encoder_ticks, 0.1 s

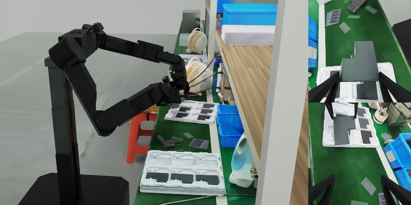R joints -35 20 36 -94 -30 37 54, 477 -8 164, 43 65 -63, 90 -30 30, 77. L joints 65 -40 -73 67 12 -65 12, 499 179 131, 5 -70 -72, -95 19 -26, 65. Camera 579 -1760 805, -11 93 -34, 99 11 0
1652,2275,2452,984,1710,2472,2663,77,2790,1592,1219,2806,2185,1310,2180,65

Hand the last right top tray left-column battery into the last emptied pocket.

1676,2291,2439,974,1694,2462,2669,78,2813,1572,1206,2766,2148,1293,2210,52
